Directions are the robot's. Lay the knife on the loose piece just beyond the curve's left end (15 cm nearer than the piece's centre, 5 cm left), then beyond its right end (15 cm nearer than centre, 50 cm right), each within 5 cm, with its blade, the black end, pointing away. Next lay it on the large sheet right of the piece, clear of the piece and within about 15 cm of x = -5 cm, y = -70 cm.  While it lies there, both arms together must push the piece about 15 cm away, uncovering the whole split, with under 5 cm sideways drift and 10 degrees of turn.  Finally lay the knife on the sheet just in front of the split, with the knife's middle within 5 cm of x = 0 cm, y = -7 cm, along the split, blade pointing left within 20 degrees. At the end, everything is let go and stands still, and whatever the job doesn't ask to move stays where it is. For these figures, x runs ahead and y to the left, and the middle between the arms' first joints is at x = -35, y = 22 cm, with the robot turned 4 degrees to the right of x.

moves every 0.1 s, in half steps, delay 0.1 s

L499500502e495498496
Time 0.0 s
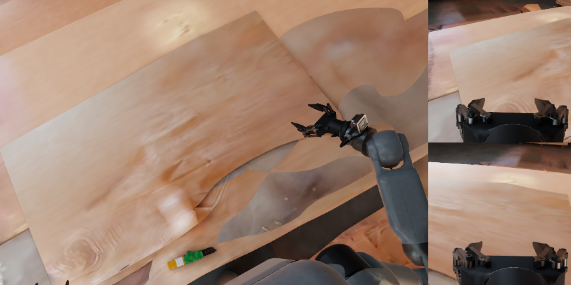C572 R567755359441559555569502572090e632719227 L378758227496562579599494510090e460733131

L496496505496504505500e484488488
L494492508491510511500e466474478
L495490515488516516500e449460468
L500488524485520517500e434446461
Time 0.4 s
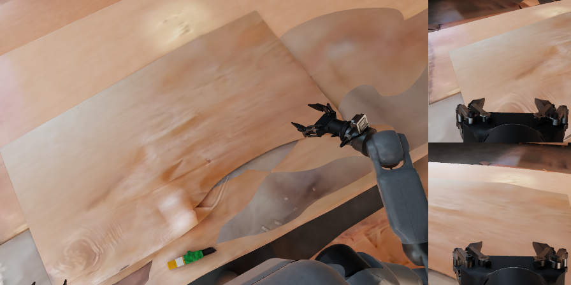C572 R567755359441559555569502572090e632719227 L377757229496565576600500506090e456729128

L506490529482524520500e420432459
L516494538481530522500e409420463
L529502547479536521500e399408471
L545512551479540521500e389398484
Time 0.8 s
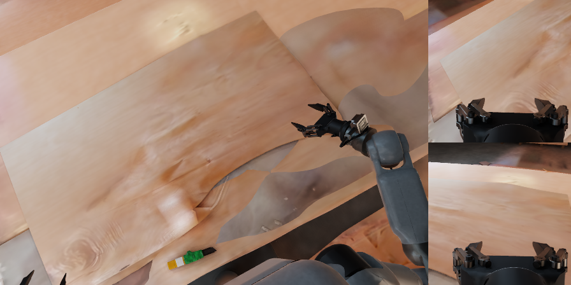C572 R567755359441559555569502572090e632719227 L377754236498573568598514487090e439715121

L563520553480542519500e386392498
L585534550478546514500e384388517
L603544543479548512500e383390539
L617554532481548509500e387394558
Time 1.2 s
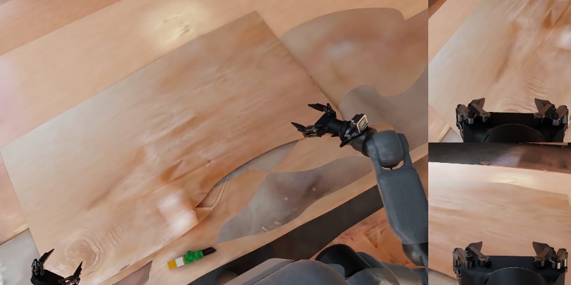C572 R567755359441559555569502572090e632719227 L388758248506582557587523457090e416694123

L635564518479550502500e394404577
L643568504481548498500e402416593
L646568488482546496500e415428604
L650564470481542493500e427442611
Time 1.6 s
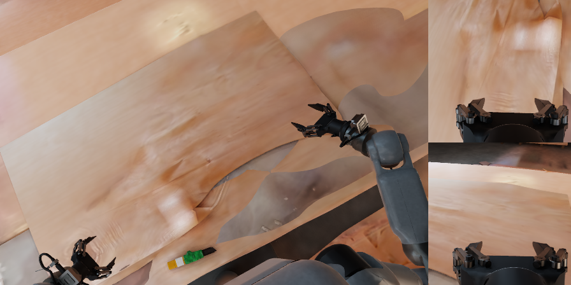C572 R567755359441559555569502572090e632719227 L414769253521589542567518428090e395676138

L645558459482538492500e439456613
L637550451485536489500e452470610
L621542443485532489500e465480600
L600532445487526490500e474488589
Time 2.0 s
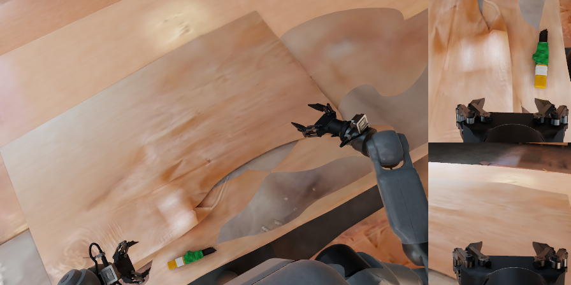C572 R567755359441559555569502572090e632719227 L441781247534591524547506412090e383667160

L584524451489520491500e482494573
L560516460492514494500e488498554
L539510474495508496500e494500532
L517504488e499500513
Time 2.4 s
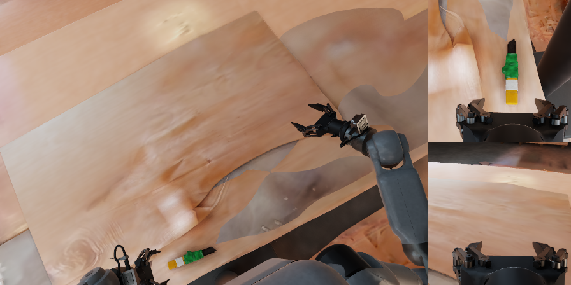C572 R567755359441559555569502572090e632719227 L455785239541590514536498407090e380666173

L506500496
hold
hold
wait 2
L517520506500500500460
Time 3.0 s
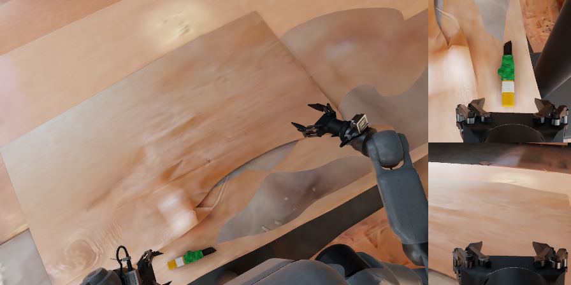C572 R567755359441559555569502572090e632719227 L456786239542590513535498406090e379666176

L531538510500502500460
L527544508498502499462
L513526506498500499481
L508522506499500502492
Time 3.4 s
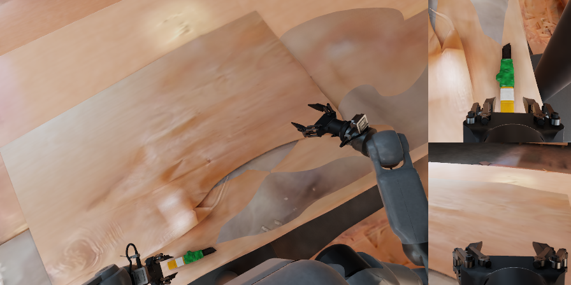C572 R567755359441559555569502572090e632719227 L462791240543589513534497406047e379669186

L510524507
L509526504
L505522503
L505516504
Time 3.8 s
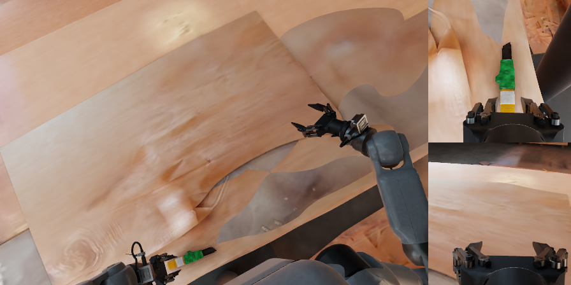C572 R567755359441559555569502572090e632719227 L464796241542590513534497406043e379671193

L503512503e502496529
L500510504e501492531
L498510504
L498510504
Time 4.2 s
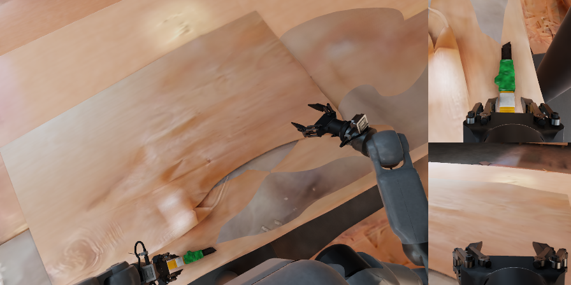C572 R567755359441559555569502572090e632719227 L466798241542590512534497406043e379672198

L501512503
L503510503
L501506503e502496519
L499502502e502492514
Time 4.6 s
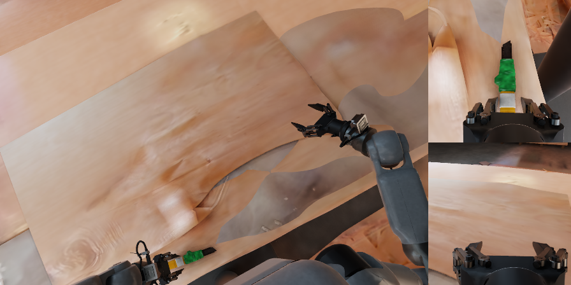C572 R567755359441559555569502572090e632719227 L466799242542590512534497406043e379673200

L495502502
L497502503
L497502503
L497500503
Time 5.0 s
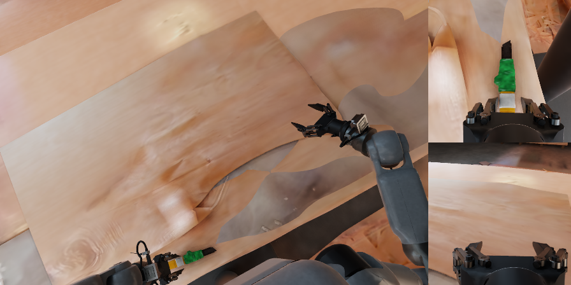C572 R567755359441559555569502572090e632719227 L466800242542590512534497406043e380672201

hold
L499500502500500500468
L500500500500500500468
L500500500500500500476
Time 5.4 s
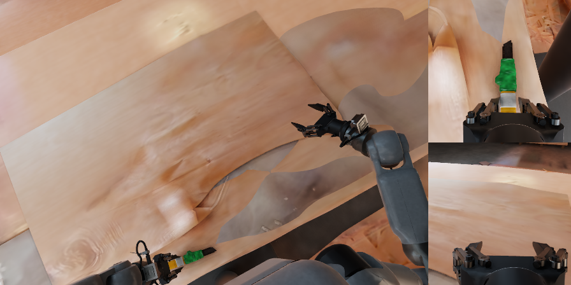C572 R567755359441559555569502572090e632719227 L466800242542590513534497406030e380672201

L500500500500500500485
L500500500500500500485
L500500500500500500485
L500488500
L500474500
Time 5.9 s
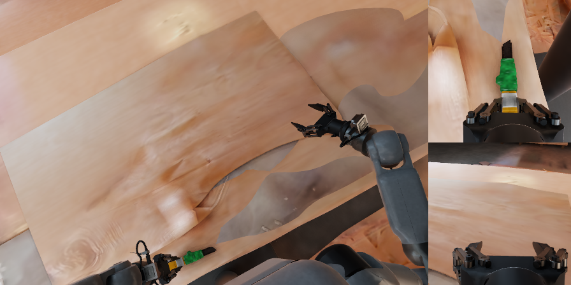C572 R567755359441559555569502572090e632719227 L466799242542590513534497406026e380672201

L503456499
L503444497
L504462500
L504486500
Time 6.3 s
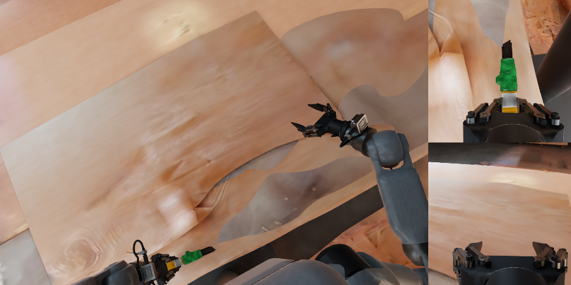C572 R567755359441559555569502572090e632719227 L465792242542590513534497406026e379667197

L503498497
hold
hold
hold
hold
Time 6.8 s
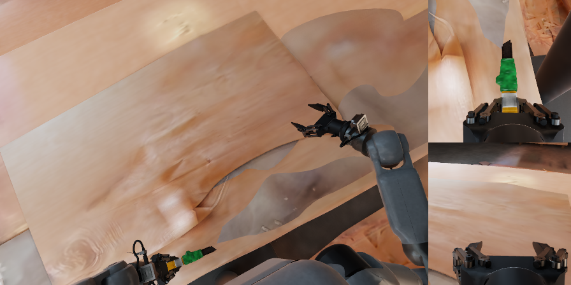C572 R567755359441559555569502572090e632719227 L466791242542590513534497406026e379667196

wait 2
R485504500497502497500 L502486525500484500490
R472508498494504495500 L502474549500468500490
R458506496494504493500 L505474560503464499490
R457506498493504492500e519476526 L507482556503464499490
R455506497493504492500e550426540 L506488553501464498490
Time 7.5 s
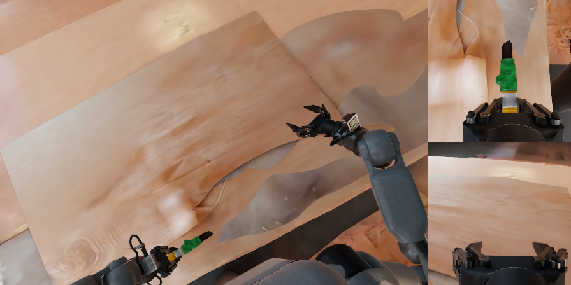C572 R563757359445564554572503569090e632718230 L466787251538590521554497416026e379668195

R460512495492502490500 L507490552501464498490e504506539
R461518489489502486500 L505492551500464500490e506500553
R460516491488502488500e544398577 L504492548501464503490
R457516489488502488500e531402585 L505492551502464501490
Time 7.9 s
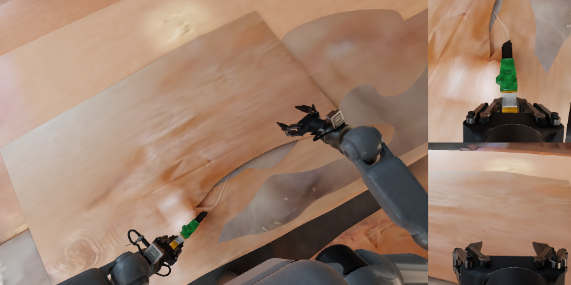C572 R555759360452570553576504565090e640704239 L466785260531590531575497434026e380671202

R460516491489502486500 L508496545501464498490e512510554
R459514490488502488500 L506496549501464498490e516502567
R459510494487504490500e498432591 L500498548501464503490
R457508498488504488466e490422599 L499498550502464501490
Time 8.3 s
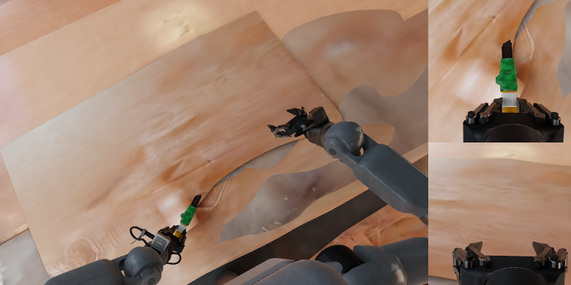C572 R548762359459577548579504561090e643689255 L468784268522590538590497456026e382673212

R458510496490502489466 L504500548500464500490e523514561
R458508496490502489475 L501500551500464500490e529506571
R461508498490504489493e459398604 L502498554502464501490
R463506503490504489500 L497502554502462501490
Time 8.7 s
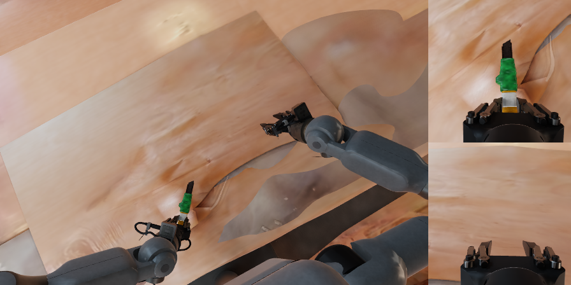C572 R540764358466584543583505556057e640674273 L469783277511590542598497481026e387677224

R463514498488502488500 L503504552502462501490e537510568
R464514497490502489500 L500504553502462501490e543498575
R463510498492502490500e424418579 L498502556501464503490
R463512498491504491500e423426570 L495506559501462503490
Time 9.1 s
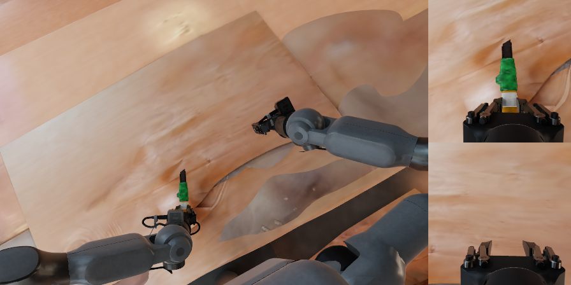C572 R533767357472589537585505552057e629658290 L470784285499590544600497508026e394679237

R468508503492502490500 L501508560502462501490e548502562
R472506503494502493500 L502514558502462501490e555494567
R478506501495502496500 L496514566503464503490
R485506500 L493528563502466501490
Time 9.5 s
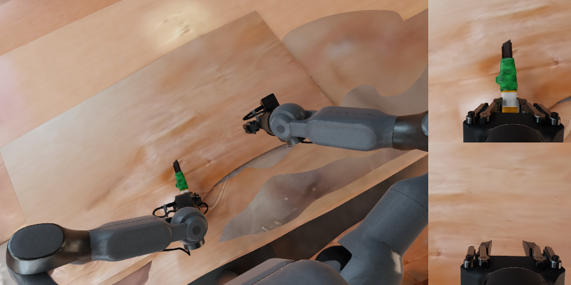C572 R527768357477592532587504549057e617649300 L472786296487590542594497534026e404681248

R488504501 L497540558500470500490e553510547
R495502502e482484510 L496548538499482502490e547498541
Re484484506 L493544530503494503490
L489538510
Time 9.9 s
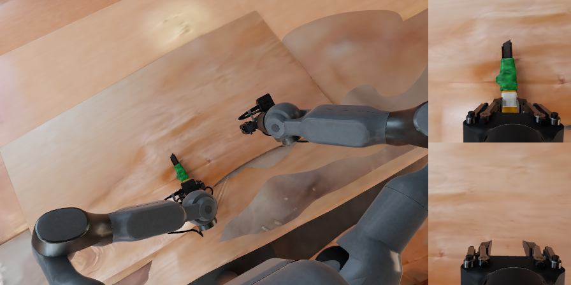C572 R525769357478592531587504549057e613647303 L473793305481590540587497549026e413683256

L495528502
L497516503e512490512
L497512503e512486512
L493502506501500503531
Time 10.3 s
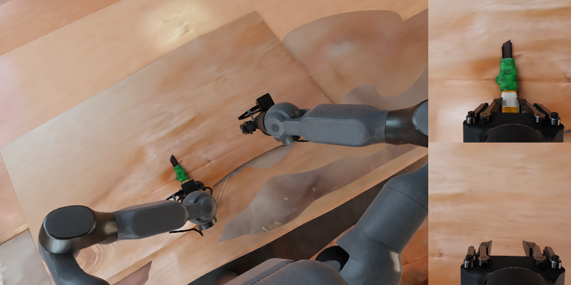C572 R525769357478592532587504549057e613646303 L473798305481590539587497549026e415685257

L493500506502500501532
L496500505500500500526
L495500502500500500509
L495500502
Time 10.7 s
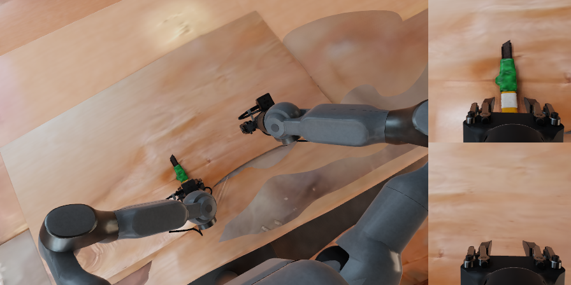C572 R525769357478592532587504549057e613646303 L472799305481590539587497549055e415684258

hold
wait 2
L501480498
L503460495
L508452493
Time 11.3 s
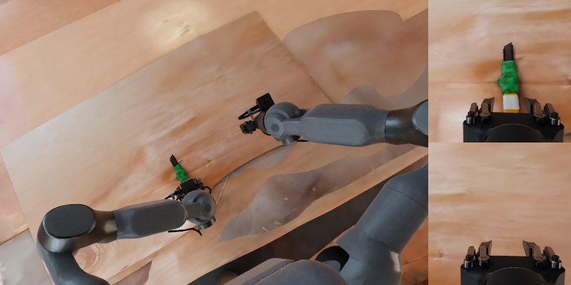C572 R525769357478592532587504549057e612645303 L472796305480590540587497549056e415683257

Re492490503 L509460491
Re489488504 L507468490
L506474492e504474506
L505480494e504476506
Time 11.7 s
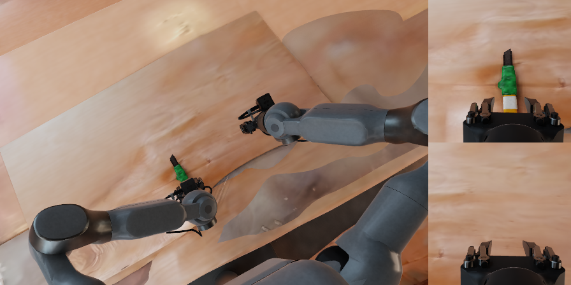C572 R525769357478592532587504549057e612644303 L472789304481590540587497549056e413678257

L504482495
L505488494
L504488495
L503488497
